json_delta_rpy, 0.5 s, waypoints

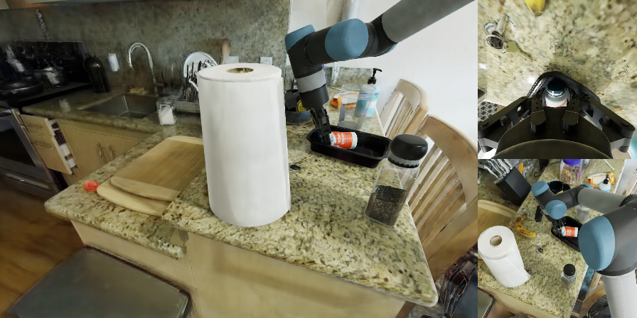R 603 122 42, -24 -26 -93, 87 -48 -9, 46. Camera 136 606 355, 78 -34 -52, -41 -91 -3

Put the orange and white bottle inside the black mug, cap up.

{"arm": {"position": {"x": 56.5, "y": 4.5, "z": 98.0}, "rotation": {"roll": 3.6, "pitch": -21.2, "yaw": -19.4}, "grip": 0.08}}
